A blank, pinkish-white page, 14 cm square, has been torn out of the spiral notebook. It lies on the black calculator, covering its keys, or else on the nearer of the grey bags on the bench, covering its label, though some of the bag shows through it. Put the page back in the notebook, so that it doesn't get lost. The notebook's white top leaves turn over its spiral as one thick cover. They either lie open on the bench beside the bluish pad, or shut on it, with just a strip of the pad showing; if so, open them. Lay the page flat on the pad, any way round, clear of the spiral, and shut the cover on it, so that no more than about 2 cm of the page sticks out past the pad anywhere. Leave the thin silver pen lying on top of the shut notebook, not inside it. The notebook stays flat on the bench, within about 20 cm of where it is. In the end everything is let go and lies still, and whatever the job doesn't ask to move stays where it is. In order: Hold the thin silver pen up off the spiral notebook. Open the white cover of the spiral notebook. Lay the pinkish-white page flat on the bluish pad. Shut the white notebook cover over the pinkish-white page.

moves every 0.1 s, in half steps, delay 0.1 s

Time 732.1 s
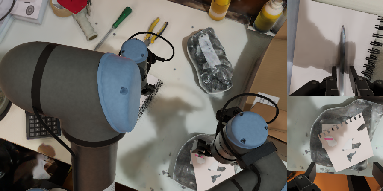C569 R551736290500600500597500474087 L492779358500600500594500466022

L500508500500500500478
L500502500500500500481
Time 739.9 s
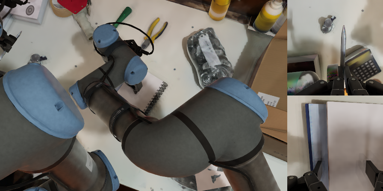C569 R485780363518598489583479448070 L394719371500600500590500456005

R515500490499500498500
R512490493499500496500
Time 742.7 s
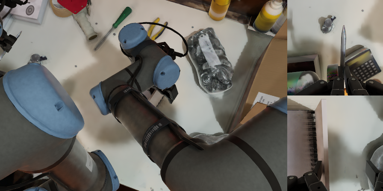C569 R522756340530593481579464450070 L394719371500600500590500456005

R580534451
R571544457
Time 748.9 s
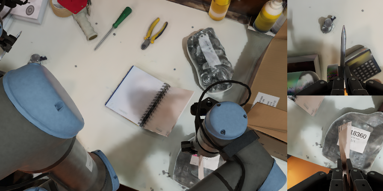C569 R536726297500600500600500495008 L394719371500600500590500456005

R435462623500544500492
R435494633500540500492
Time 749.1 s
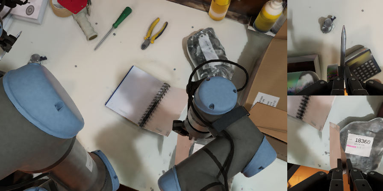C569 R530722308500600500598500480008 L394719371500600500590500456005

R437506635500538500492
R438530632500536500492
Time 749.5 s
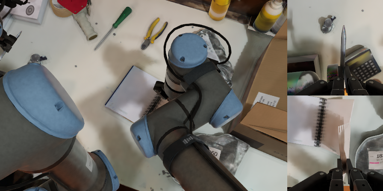C569 R517727336500600500590500456008 L394719371500600500590500456005

R451586595500522500492
R465582563500514500492
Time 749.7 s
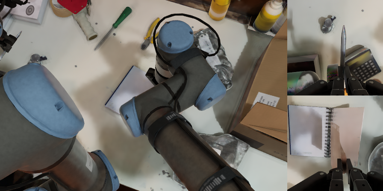C569 R513735343500600500587500450008 L394719371500600500590500456005

R473564547500512500492
R487532522500506500492
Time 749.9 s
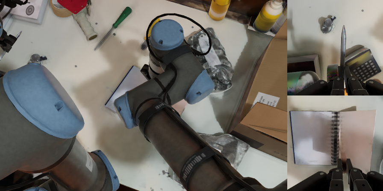C569 R511740347500600500585500447008 L394719371500600500590500456005

R496514510
hold
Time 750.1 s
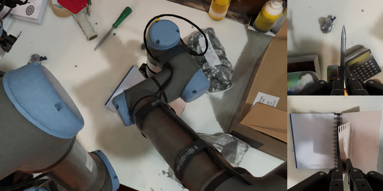C569 R510741348500600500585500447008 L394719371500600500590500456005

hold
hold
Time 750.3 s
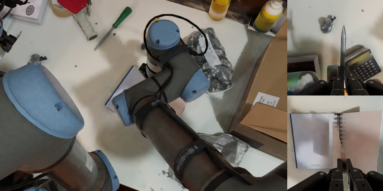C569 R510741348500600500585500447008 L394719371500600500590500456005

hold
hold
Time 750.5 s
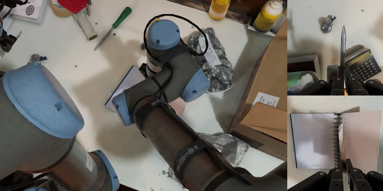C569 R510741348500600500585500447008 L394719371500600500590500456005

hold
hold
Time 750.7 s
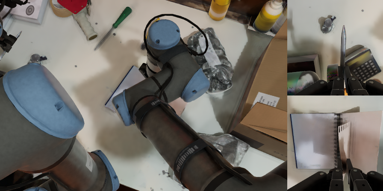C569 R510741348500600500585500447008 L394719371500600500590500456005

hold
R485512510
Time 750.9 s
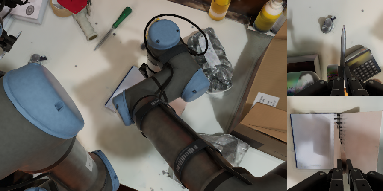C569 R510741348500600500585500447008 L394719371500600500590500456005

R469524519
R446536532
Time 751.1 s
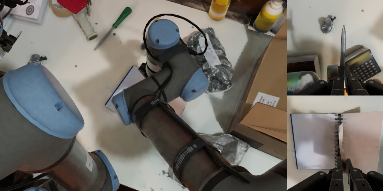C569 R507744350500600500585500447008 L394719371500600500590500456005

R436538538
R426546547
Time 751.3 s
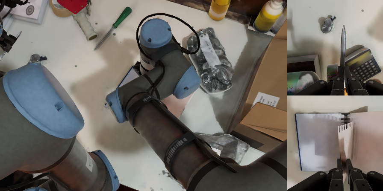C569 R503746353500600500585500447008 L394719371500600500590500456005

R422552548
R425566545
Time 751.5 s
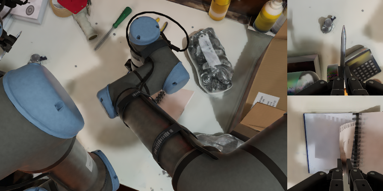C569 R494752359500600500585500447008 L394719371500600500590500456005

R428572541
R440576534
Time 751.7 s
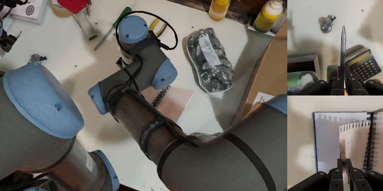C569 R488759362500600500585500447008 L394719371500600500590500456005

R448574531
R462566524
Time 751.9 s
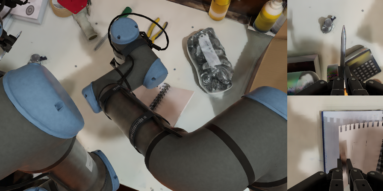C569 R484764365500600500585500447008 L394719371500600500590500456005

R467558520
R474550515
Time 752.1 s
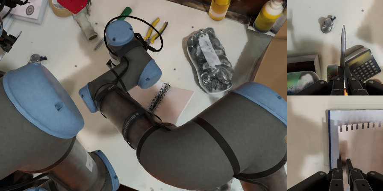C569 R481770367500600500585500447008 L394719371500600500590500456005

R473546513
R478538511
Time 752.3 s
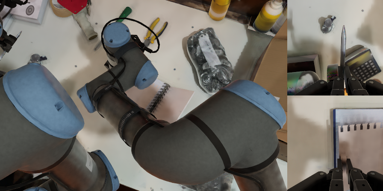C569 R479775368500600500585500447008 L394719371500600500590500456005

R481530507
R487524505
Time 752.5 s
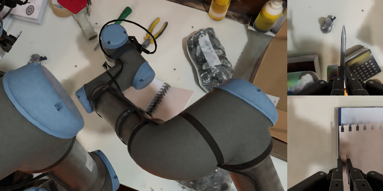C569 R477778369500600500585500447008 L394719371500600500590500456005

R489520504
R491518504
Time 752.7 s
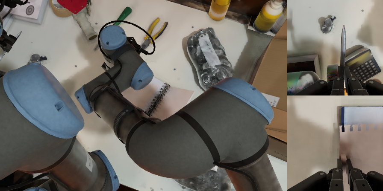C569 R476779370500600500585500447008 L394719371500600500590500456005

R489518504
R493510503500500500515
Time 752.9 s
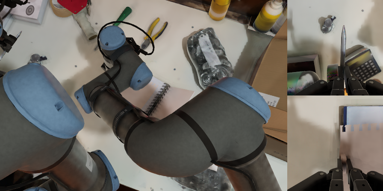C569 R476781370500600500585500447008 L394719371500600500590500456005

R496502501500500500515
R499496498500500500515
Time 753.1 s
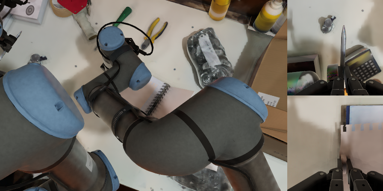C569 R476781370500600500585500447021 L394719371500600500590500456005

R499494498500500500505
R501474497
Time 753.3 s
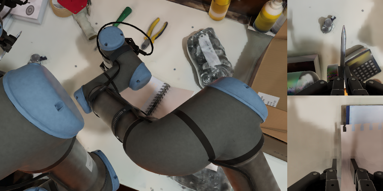C569 R476781370500600500585500447023 L394719371500600500590500456005

R505456496
R525442482500500500509
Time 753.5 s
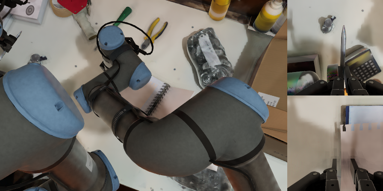C569 R476778370500600500585500447023 L394719371500600500590500456005

R545442472500500500509
R573436452500500500524
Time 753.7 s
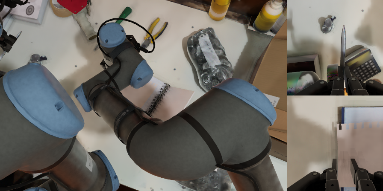C569 R481771366500600500585500447033 L394719371500600500590500456005

R589432443500500500516
R600432437500500500529
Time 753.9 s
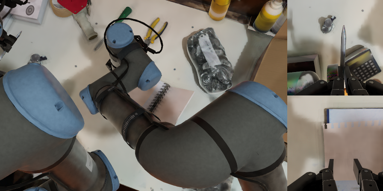C569 R490765361500600500585500447047 L394719371500600500590500456005

R595436441500500500517
R574450453500500500521
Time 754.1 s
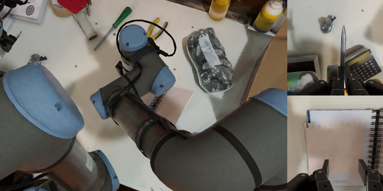C569 R496761357500600500585500447061 L394719371500600500590500456005

R557460465500500500509
R529480482500500500507
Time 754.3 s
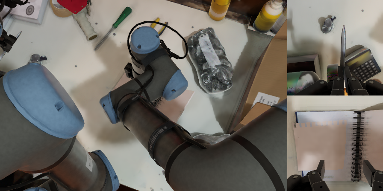C569 R503757353500600500585500447070 L394719371500600500590500456005

R513490490
hold
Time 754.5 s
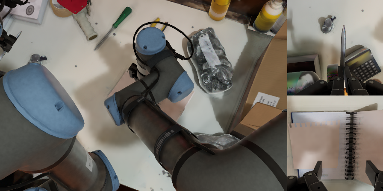C569 R504756352500600500585500447070 L394719371500600500590500456005

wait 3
R520498486505500507500
R541500473510500513500
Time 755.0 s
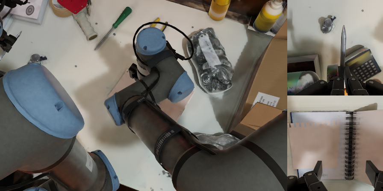C569 R504756352500600500585501447070 L394719371500600500590500456005

R575500451517500526500
R594502439520500533500
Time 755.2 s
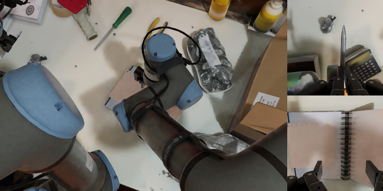C569 R510756348493600505584509447070 L394719371500600500590500456005

R601506434521500537500
R594510439523500536500
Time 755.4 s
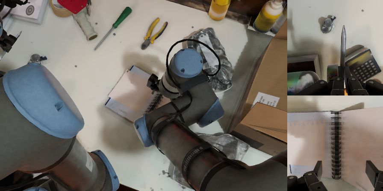C569 R522757340478597514582526449070 L394719371500600500590500456005

R555534465515500522500
R523554487506500510500
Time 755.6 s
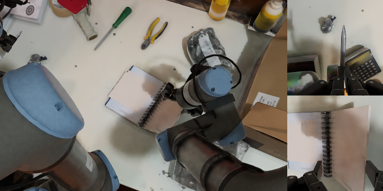C569 R527760337471594518580534450070 L394719371500600500590500456005

R491572506
R486570508
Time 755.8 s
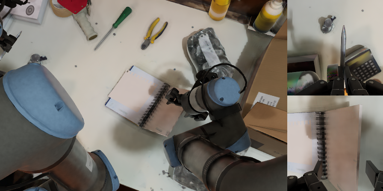C569 R527765337471594518580534450070 L394719371500600500590500456005

R477532513
R472494517
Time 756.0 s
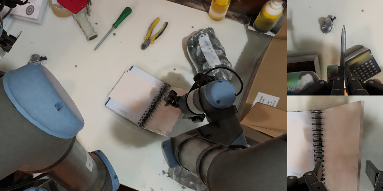C569 R524770339471594518579534450070 L394719371500600500590500456005

R464458523
R459448527
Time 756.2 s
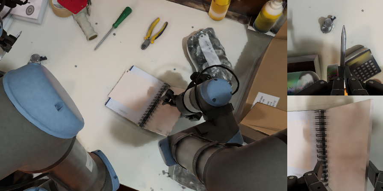C569 R521766341471594518580534450070 L394719371500600500590500456005

R441442536
R432442544
